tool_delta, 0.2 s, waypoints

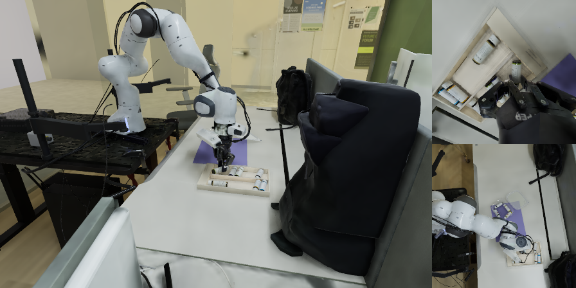R 27 540 954, -4 100 0, -54 -2 84, 23. Camera 570, 0 41 91, 100 0 0

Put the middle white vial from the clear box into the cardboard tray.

R497497498502496498477
